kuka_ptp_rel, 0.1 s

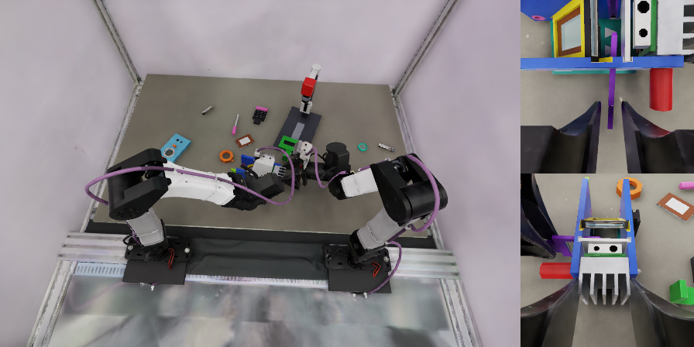R joints 20 91 22 44 -53 -22, 258 -72 72, 23 94 -25, 97 -23 0, 49. L joints -69 97 50 -16 -37 -45, 203 12 43, 69 -14 -71, -23 -97 -4, 23. Camera -192 -1 869, 49 1 -87, 4 -100 2

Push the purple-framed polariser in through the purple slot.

R: GRIP(35.1)
L: PTP_REL {A1 -0.01, A2 -0.02, A3 0.01, A4 -0.05, A5 -0.01, A6 -0.01}
L: GRIP(21.9)
